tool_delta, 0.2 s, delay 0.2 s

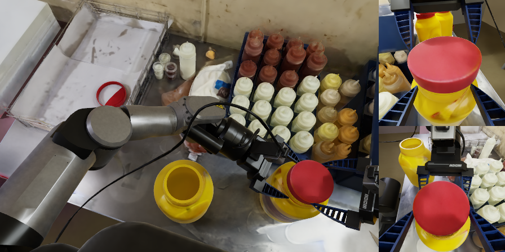R 312 656 138, -74 59 33, 40 0 92, 95. L 258 712 169, 82 36 -45, -48 0 -88, 93. Camera 925, 0 91 41, 100 0 0

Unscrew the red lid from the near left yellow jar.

R509498495494502485460 L496500492499500500509
